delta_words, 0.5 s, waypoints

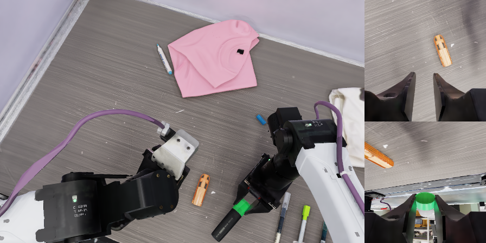R 134 647 43, -26 93 -27, 71 0 -70, 25. L -23 585 92, 50 70 50, 76 -9 -64, 25. Camera 740, 0 94 34, 100 1 0

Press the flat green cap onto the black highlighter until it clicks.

R right 57 down 25 away 21 tipaway 4 ccw 19 tipright 3 close 25 L left 8 down 15 away 117 tipnear 2 ccw 20 tipleft 2 close 1
